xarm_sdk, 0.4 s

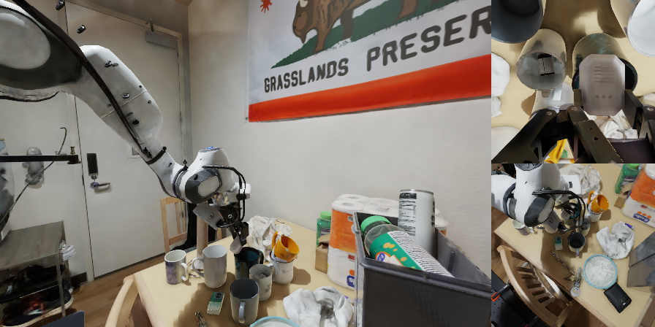R 647 66 181, 33 2 -95, 1 100 2, 45. Camera 248 -463 534, 62 77 -12, 78 -63 0
arm.set_servo_cartesian([647.2, 66.5, 180.7, 178.6, 19.0, 178.8])
arm.set_gripper_position(430)

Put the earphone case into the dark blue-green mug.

arm.set_servo_cartesian([691.1, 82.9, 161.2, 180.1, 19.9, 180.3])
arm.set_gripper_position(43)
